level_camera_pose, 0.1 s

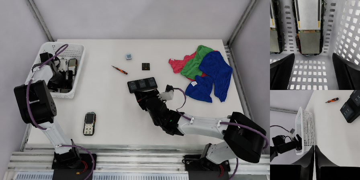R 4 792 448, -30 26 92, 40 91 -13, 0. L -397 914 545, 1 94 33, 100 -1 -2, 74. Camera 964, -1 86 50, 100 1 0
R501698362470526592540591487000 L401728386501594533600499498074

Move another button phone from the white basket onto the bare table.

L400731389500592539600500498074
